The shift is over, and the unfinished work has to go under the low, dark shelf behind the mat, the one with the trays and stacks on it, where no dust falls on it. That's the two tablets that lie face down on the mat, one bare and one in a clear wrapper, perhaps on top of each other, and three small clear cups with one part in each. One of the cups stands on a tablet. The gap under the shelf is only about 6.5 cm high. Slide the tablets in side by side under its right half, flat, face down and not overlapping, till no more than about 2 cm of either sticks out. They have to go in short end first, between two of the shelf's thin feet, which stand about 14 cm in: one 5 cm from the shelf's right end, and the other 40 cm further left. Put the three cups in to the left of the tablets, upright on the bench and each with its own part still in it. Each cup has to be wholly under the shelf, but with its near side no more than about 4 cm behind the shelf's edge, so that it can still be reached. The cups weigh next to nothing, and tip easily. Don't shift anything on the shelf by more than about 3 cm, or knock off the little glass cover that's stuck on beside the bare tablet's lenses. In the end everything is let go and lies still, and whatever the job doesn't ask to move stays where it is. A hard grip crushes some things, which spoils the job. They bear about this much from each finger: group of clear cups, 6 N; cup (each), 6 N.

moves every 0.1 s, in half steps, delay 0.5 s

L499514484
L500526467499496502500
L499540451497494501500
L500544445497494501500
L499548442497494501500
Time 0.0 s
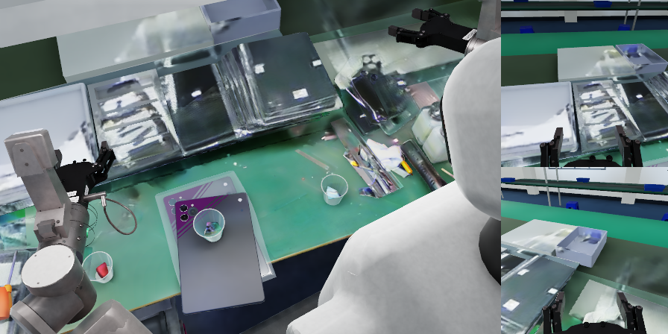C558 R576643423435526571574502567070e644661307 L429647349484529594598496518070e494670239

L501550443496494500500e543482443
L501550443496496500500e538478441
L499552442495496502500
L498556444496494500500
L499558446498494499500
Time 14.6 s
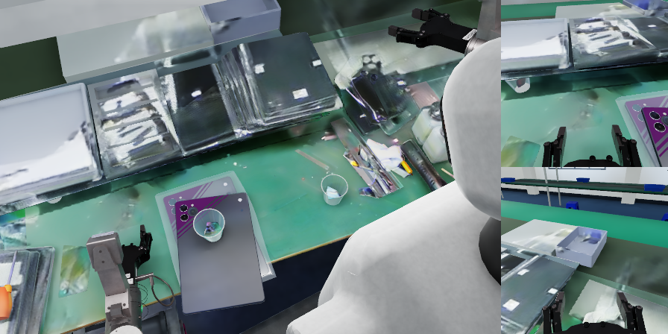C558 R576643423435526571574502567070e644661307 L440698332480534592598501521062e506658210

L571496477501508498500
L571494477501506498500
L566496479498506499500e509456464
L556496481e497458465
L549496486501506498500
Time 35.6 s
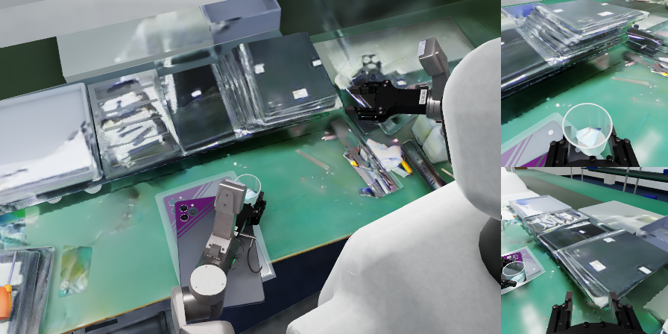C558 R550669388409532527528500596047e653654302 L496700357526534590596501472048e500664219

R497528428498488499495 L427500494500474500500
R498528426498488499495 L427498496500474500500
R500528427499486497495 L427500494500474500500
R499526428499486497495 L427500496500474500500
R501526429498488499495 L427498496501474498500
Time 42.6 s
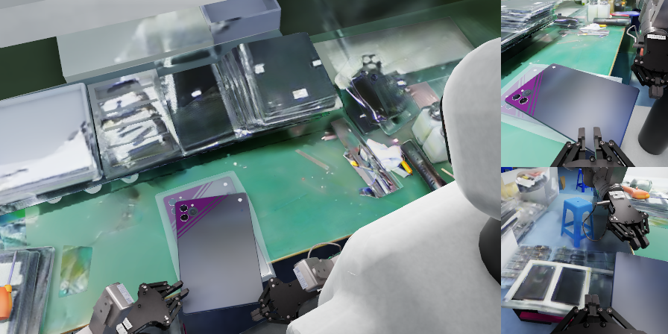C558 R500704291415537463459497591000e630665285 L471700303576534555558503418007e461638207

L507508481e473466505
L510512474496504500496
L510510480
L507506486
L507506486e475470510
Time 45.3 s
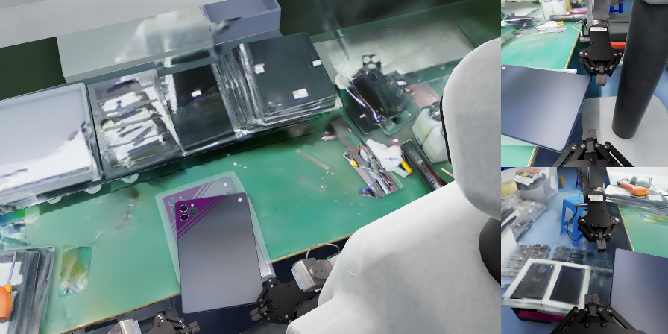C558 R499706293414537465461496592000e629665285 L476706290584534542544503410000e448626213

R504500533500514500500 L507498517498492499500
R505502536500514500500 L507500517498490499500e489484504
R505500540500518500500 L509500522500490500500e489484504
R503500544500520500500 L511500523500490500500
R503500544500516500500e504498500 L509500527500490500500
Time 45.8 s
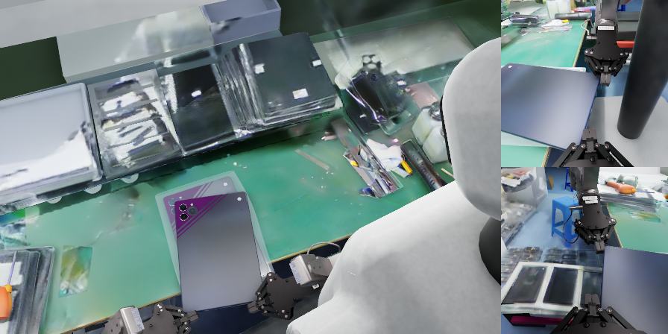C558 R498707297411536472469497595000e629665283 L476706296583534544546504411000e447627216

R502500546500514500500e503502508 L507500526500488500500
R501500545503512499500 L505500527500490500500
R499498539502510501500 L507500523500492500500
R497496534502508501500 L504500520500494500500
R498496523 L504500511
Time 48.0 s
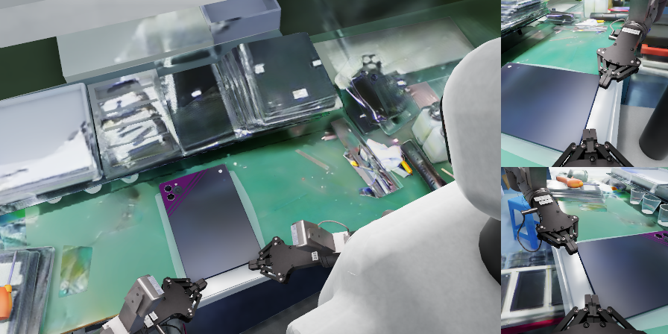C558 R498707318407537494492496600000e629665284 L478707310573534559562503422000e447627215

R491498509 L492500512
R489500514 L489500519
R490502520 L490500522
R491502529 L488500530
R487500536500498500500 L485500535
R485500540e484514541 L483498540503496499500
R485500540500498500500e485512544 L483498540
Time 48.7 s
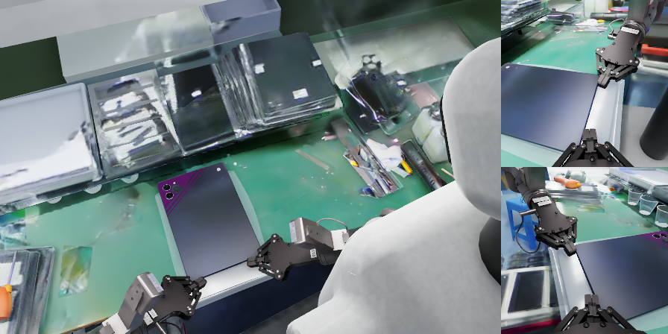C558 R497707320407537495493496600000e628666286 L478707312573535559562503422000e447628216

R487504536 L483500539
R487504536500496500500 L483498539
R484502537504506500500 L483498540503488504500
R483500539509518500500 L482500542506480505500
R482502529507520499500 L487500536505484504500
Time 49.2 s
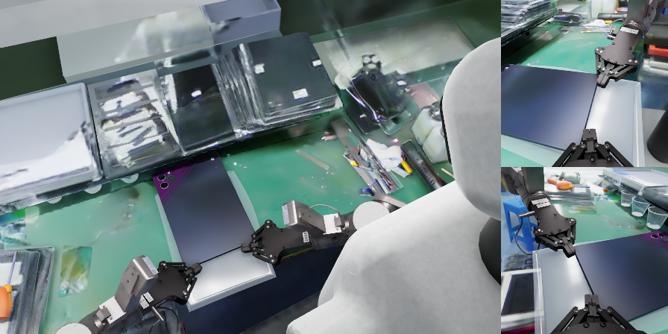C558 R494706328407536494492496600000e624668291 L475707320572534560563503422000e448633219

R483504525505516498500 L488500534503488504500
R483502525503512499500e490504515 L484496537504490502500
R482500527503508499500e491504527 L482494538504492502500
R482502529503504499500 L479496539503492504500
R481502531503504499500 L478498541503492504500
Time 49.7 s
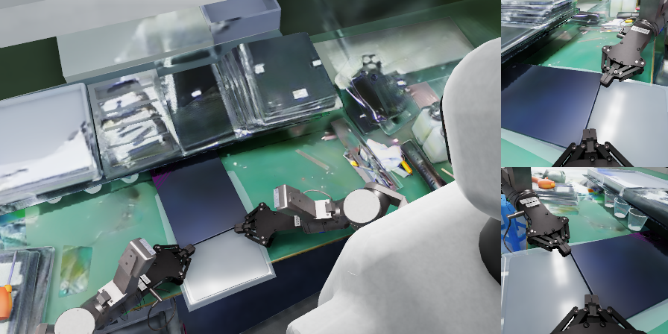C558 R490707339407536505502491600000e620669295 L471707330565534568570507429000e449637222

R481502531503506499500 L478498541503492504500e512526517
R482502532503508499500 L479500539503492504500e512526517
R482504532501508498500e488502530 L479496539504492502500
R484504532498508499500e490502535 L478498541502492501500
R484502532501506498500 L480498541502490501500
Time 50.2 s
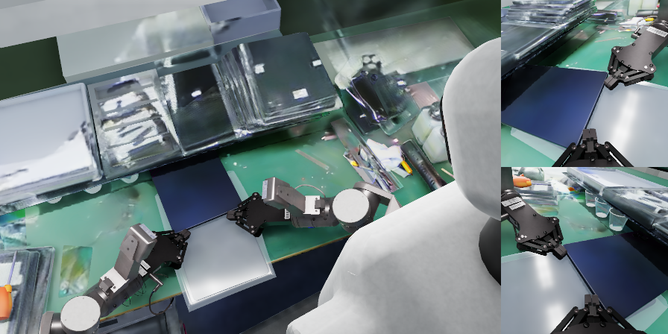C558 R486706347408536513510489599000e616670298 L467706339559534573575510434000e451641224

R485504531501506498500 L484498541502490501500
R482502532500506500500 L486500538500492500500
R485504535500508500500e486500529 L485500540500492500500
R486502533500506500500e489500532 L484500537500492500500
R489504523501504498500 L488500530500492500500
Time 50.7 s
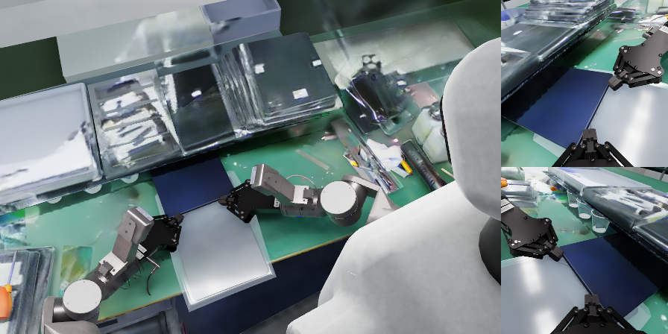C558 R482706356409536521518488598000e612671303 L463706348554534577579512440000e453646229

R491506518 L489500523500494500500
R494504508 L493500514
R496504509500502500500e502498523 L494500513
R496502509e503498526 L494502513500496500500
R496504509502500496500 L496502513
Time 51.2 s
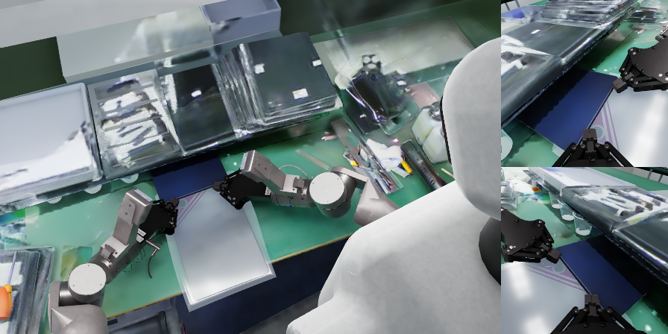C558 R478706364411536527524488596000e608671308 L459706357548534581583512445000e454649233

R496504509499502497500 L496500513
R494504508 L493500514500496500500
R495504506e499498520 L492500512
R497504501e505498518 L497502505
R500506496
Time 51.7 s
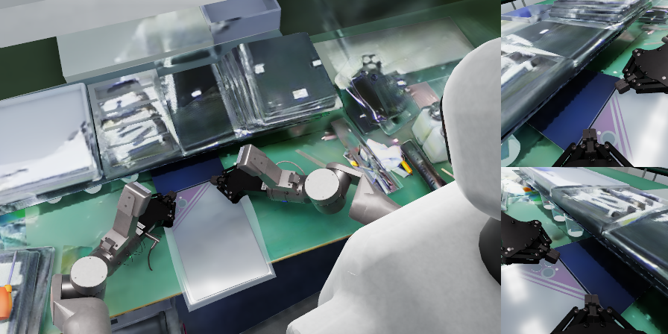C558 R477706368411536529526488596000e607671312 L458706360546534582584512447000e454650236

R501508494
R501506494
R500504496
R500504496
hold
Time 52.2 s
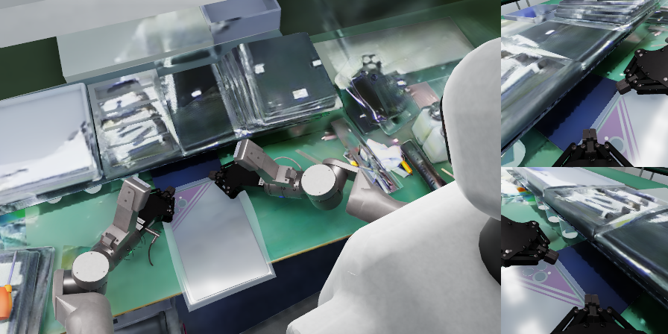C558 R476706370412536530528488595000e606670314 L457706362545534583585512449000e454651237

hold
hold
hold
R507494481 L508494479
R516488463502502501500 L515490460
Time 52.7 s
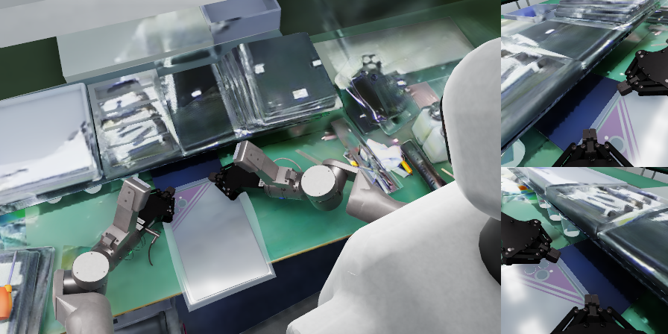C558 R476707369412537530527488596000e607671313 L457707362545534583585512449000e454650235

R520480445 L519482443
R522476437 L522474437
R530474439 L514476434498492495500
R539478443e554494480 L505482434494484488500
R550486451498498499500e563490484 L495496437490476484500
R558492455500496500500 L486504447489472481500
R563498462500496500500 L482512451488472479500e518476453
R564500464 L479514452488472479500e521482457
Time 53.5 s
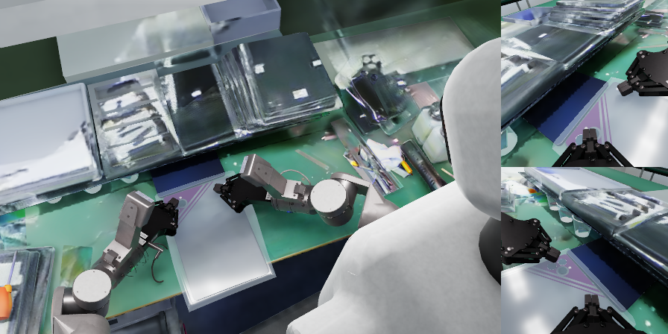C558 R481702357412536531528488595000e615670307 L461701351543533584587511452000e453644224

R565498467500496500500 L473522449492478485500
R564500464 L473534445495486491500
R566500465499496497500 L481526466497492496500
R564500464 L494512486
R565498467500496500500
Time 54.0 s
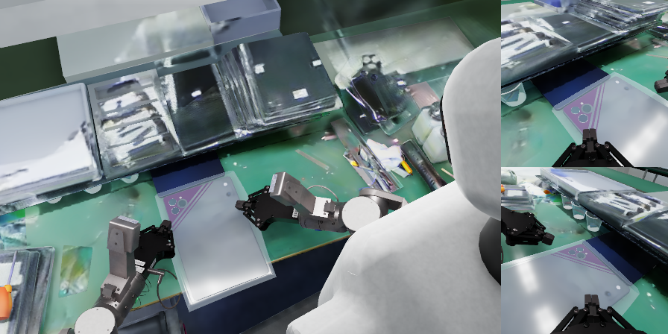C558 R495700347411536529526488596000e630667302 L456702338527535590596492474000e455635212

R566500465
R566502465
R565500463498496499500
R564500464
R565500467501496498500
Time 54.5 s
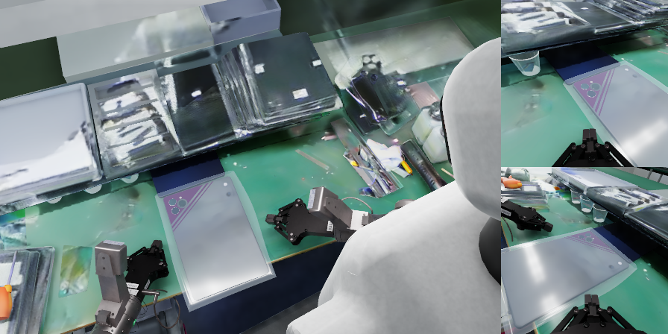C558 R510699338410536525522488597000e646659299 L453707331523536590597488480000e457634208

R564502464
R566502465501496498500
R540502477
R535504479e521470494
R536502482e521468494
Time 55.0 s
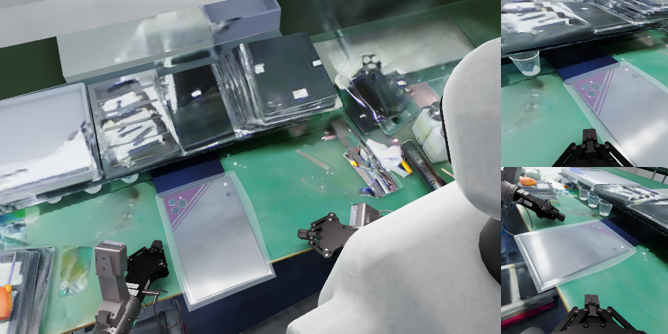C558 R526699330410536523520488597000e659648298 L453706331523536590597488480000e457634208

R540506477498498499500
R524506487
R520508492
R519508494
R520510492
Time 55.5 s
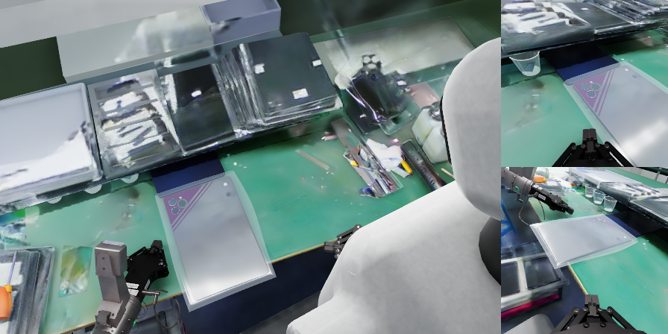C558 R537699324409536522518488598000e667638299 L453706331523536591597488480000e457634208

R514508494
R512508494
R512508494
R512506494
R512506494
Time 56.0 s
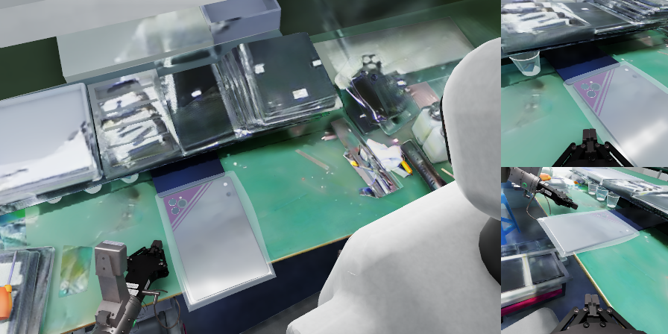C558 R543701321409537520517488598000e670634299 L453706331523536591597488480000e457634208

R508504497
R504502500
hold
hold
hold
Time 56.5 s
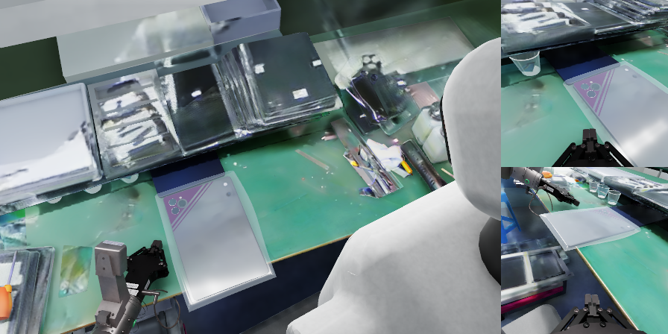C558 R545702319409537520517488598000e671632299 L453706331523536591597488480000e457634208

L506508501500502500500
L512518499500504500500
L519518502
L520510505
L521504508
L521502508
L519500507
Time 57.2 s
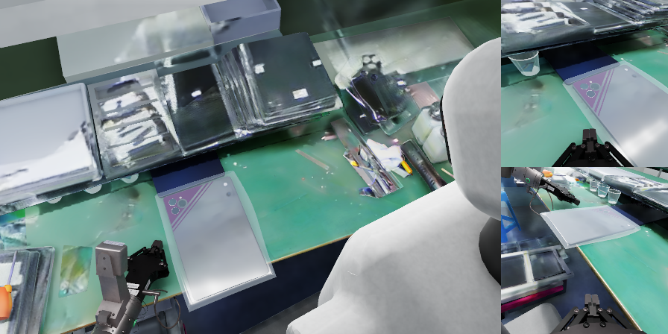C558 R546703319409537520517488598000e671632299 L454707331524536590597488479000e457634208

L519500507
L521500508
L522502509
L534500512
L545502513
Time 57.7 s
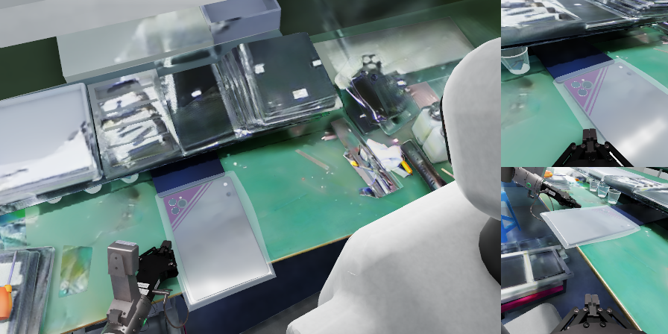C558 R546703319409537520517488598000e671632299 L458709333524536590597488479000e459636209

L557500516
L559500520
L564500520
L562500519
L562500519e528528502
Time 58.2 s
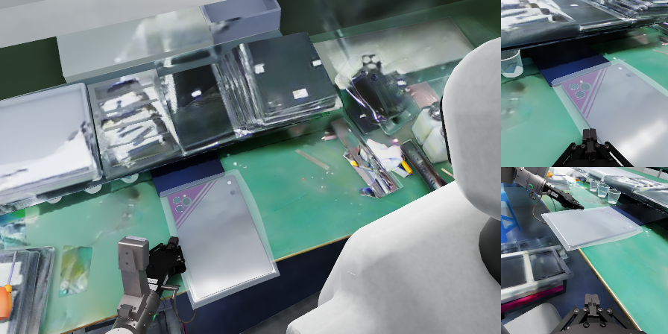C558 R546703319409537520517488598000e671632299 L463709335523536590597489480000e460638209

L562500519e531530504
L561498521
L561498521
L561500521
L562500519
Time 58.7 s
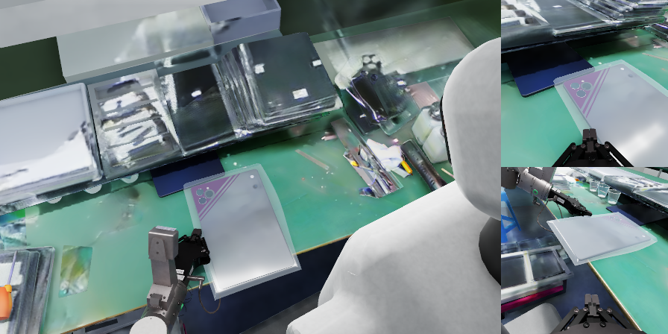C558 R546703319409537520517488598000e671632299 L475709339523536590597489479000e464643210

L557498519
L550500515
L540498513
L528500507
L526500506
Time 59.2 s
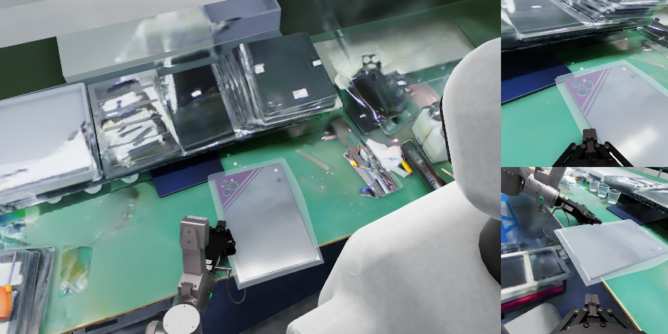C558 R546703319409537520517488598000e671632299 L488709344523536590597489480000e470648211

L523500507
L526500506
L523500507
L522500506
L522500506
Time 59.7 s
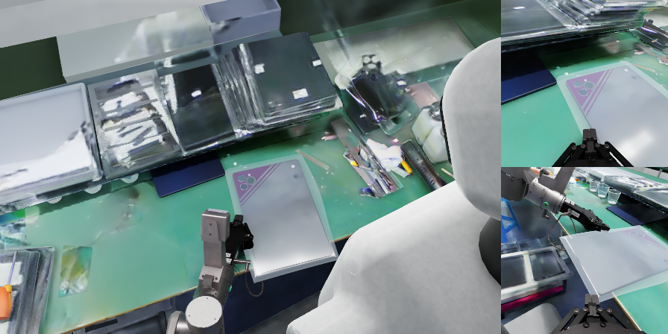C558 R546703319409537520517488598000e671632299 L495709347523536590597489479000e473652212

L522500506
L518500504
L513500502
L509500500
L509500500
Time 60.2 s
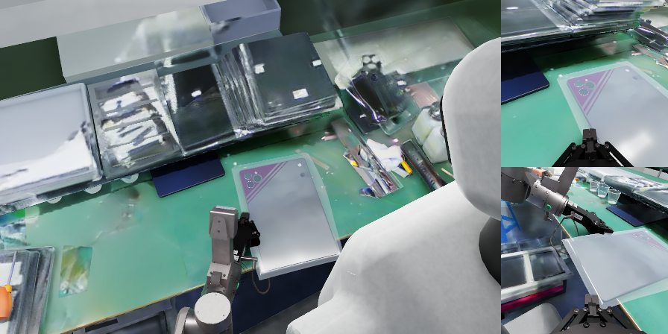C558 R546703319409537520517488598000e671632299 L498709348523536590597489479000e474653213

L507500499
L504500500
hold
hold
hold
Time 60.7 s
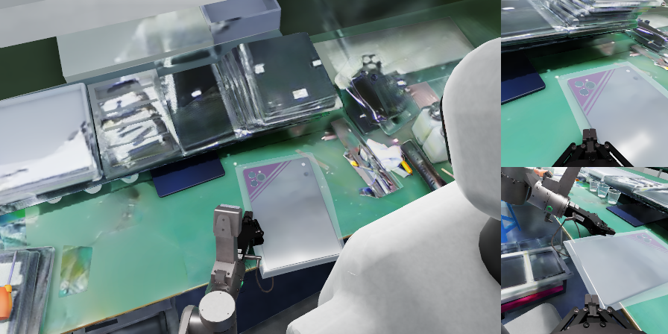C558 R546703319409537520517488598000e671632299 L500709349524536590597488479000e475654214

hold
R490506493497498501500 L492486489
R479512488495494502500 L482470478
R466518483490492502500 L489470459505514504500
R459520484490492502500 L504480446506526510500
R471512491495496502500 L515494441505530513500
R489504499 L523496442506532514500
L528498442509534513500
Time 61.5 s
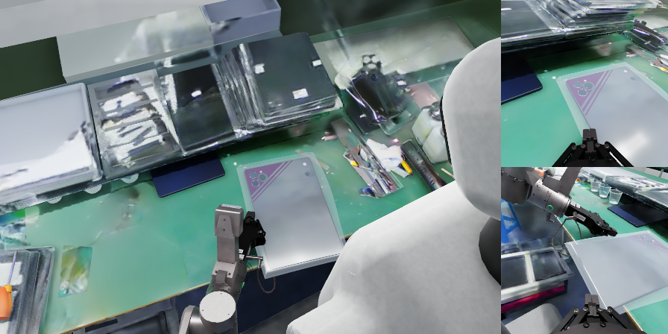C558 R544704317409537518515490598000e670634299 L500706347525536590597487478000e473651212

L528500442507534512500
L527504440506532514500
L526502442506532514500e481472493
L527504444506528510500e487478494
L518504458505520507500
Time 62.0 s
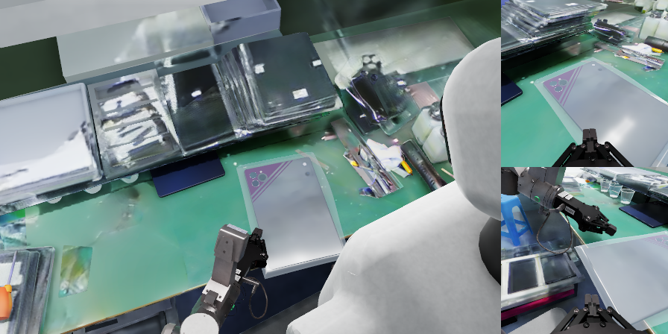C558 R539706315408536513512494599000e667638298 L507702333547532582587498451000e464641208

L515508465503516508500
L505504480502508505500
L503506484
L505508485
L505510485500500500500
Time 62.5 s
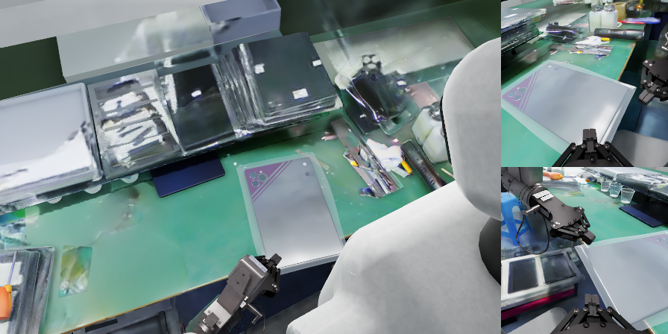C558 R539706315408536513512494599000e667639298 L515702319564533569571509430000e459635207

L503508488
L500508491
L500506491501500503500
L500506491
L502506492
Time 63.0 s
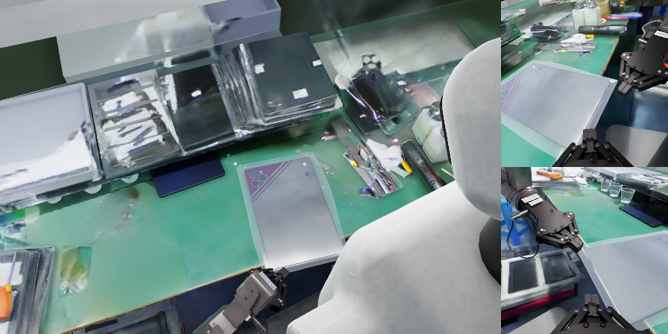C558 R539706315408536513512494599000e667639298 L518704314566534567568511427000e459633206

L500504496
L496502500
L493500501
L493500501
L492500503
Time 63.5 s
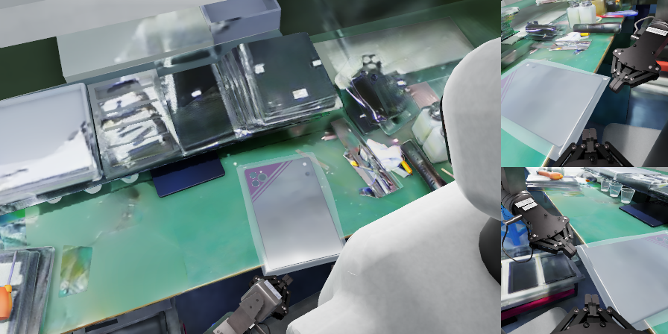C558 R539706315408536513512494599000e667639298 L520706311567534566567512426000e459633205

L495500502
L495500502
hold
hold
hold
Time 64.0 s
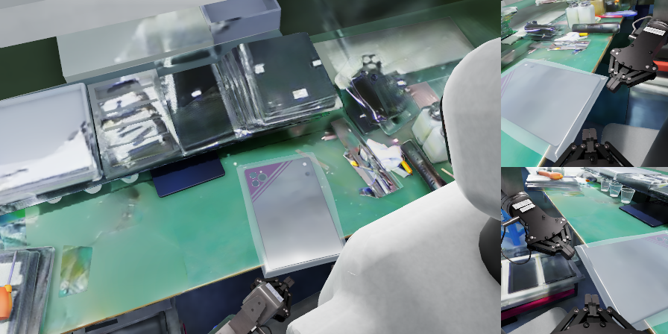C558 R539706315408536513512494599000e667639298 L520706311567534566567512427000e459633205

hold
R497506505 L500506504
R497514510 L498514508
R496512518 L498514517
R496508522 L498510523
R495502524 L497504525
R496500522 L497502521
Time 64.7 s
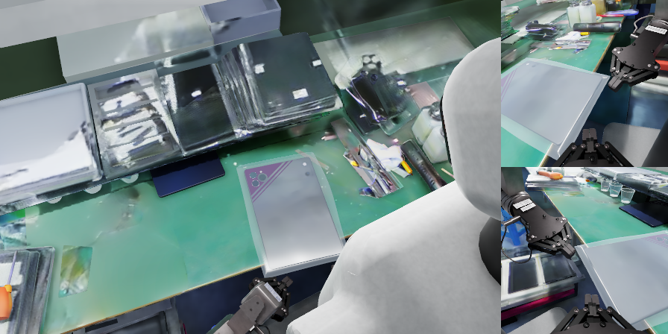C558 R539707315408537513512495599000e667639298 L519706311566535567567512427000e460634205

R497498521 L500500518499500497500
R500500522503500499500 L503500517
R500500527 L504500520
R502500532504500500500 L503500521499500497500
R501500545507504499500 L502498532499494497500
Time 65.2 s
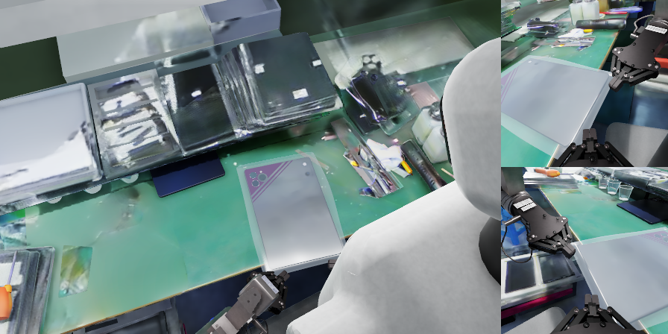C558 R538709320408536513511495599000e666641299 L518709316566534567567512427000e461637207

R499500553510506498500 L500498540500490500500
R495500556510510498500 L501498545502488501500
R494498555507512499500 L501496545502488501500
R490498553504512500500 L497496543502490501500
R486498551502514501500 L492496543504492502500
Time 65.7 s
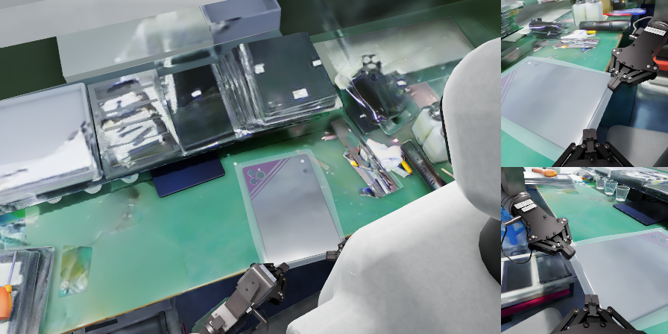C558 R538709325408537513511493599000e665642301 L518709321566534567568510428000e462641209

R484498557502514501500 L486498551
R482496560502512501500 L483500554
R479496570502506501500 L478498565
R477496575 L479498572
R476496582 L476496577e516540550
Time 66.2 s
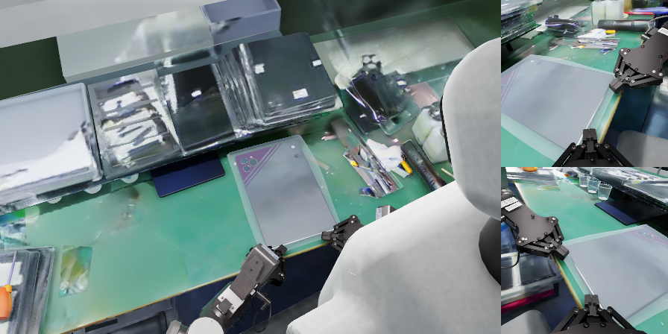C558 R536709337410537523520489597000e662645301 L517709331559534573575511434000e466647212

R478496583 L478496578e517538553
R486496556 L485496550
R486494556 L485494550502498501500
R481498562503498499500 L483500558
R485496553 L484496548
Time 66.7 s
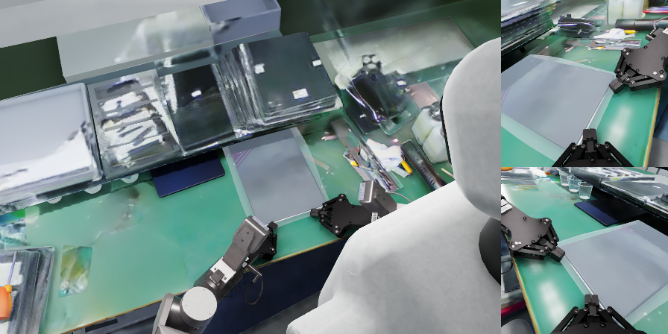C558 R531710351411537526524490597000e657651304 L512709345559534573575511434000e467654221

R485494555e473518514 L483496549
R479496561e465522517 L483500558
R474494581 L474496576
R474494581 L474494576
R477494575 L478494569
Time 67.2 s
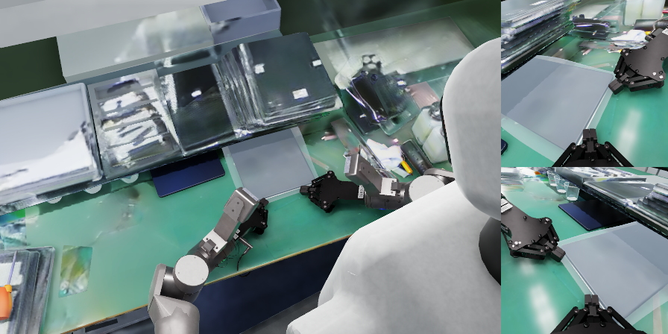C558 R527709365411537526523488597000e651656311 L508709358558534574575512436000e469660232

R480496564 L480496559
R484496552 L485496548
R491496531 L492496530
R492496525 L498496523
R492498525 L498498523
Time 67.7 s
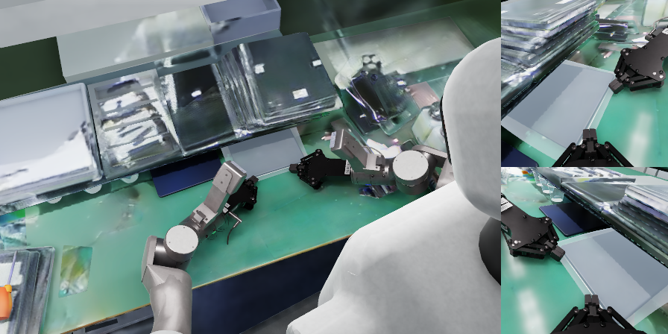C558 R521710380411537526523488597000e643660317 L502709373558534574575512435000e469663244

R491498527 L495498524
R494498522 L497498521
R496498518 L498498517
R496498518 L498498517
R494498517 L498498517
